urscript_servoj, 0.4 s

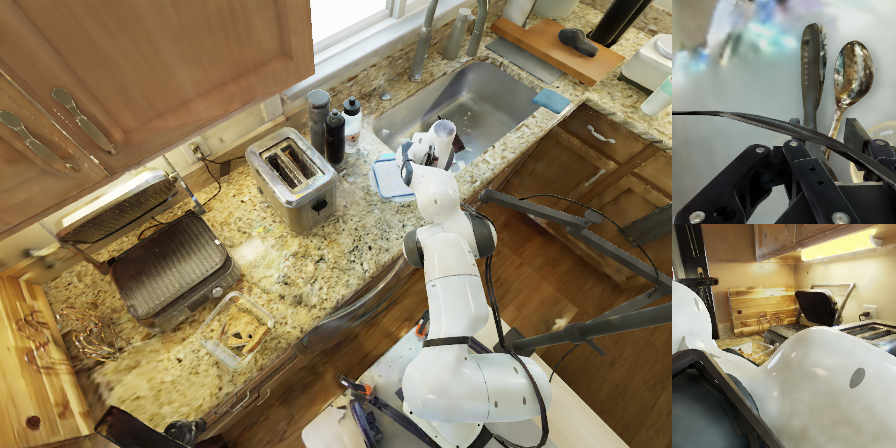R joints -36 88 -26 -36 30 144 -133, 594 -641 -121, 23 -33 -92, -95 14 -29, 36. Camera 159 199 938, 36 -29 -89, -62 -79 0
servoj([-0.6292, 1.5384, -0.4465, -0.6340, 0.5311, 2.5161, -2.3195])
rq_move(150)

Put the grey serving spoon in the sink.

servoj([-0.5441, 1.3880, -0.4803, -0.8885, 0.5509, 2.6454, -2.2626])
rq_move(133)
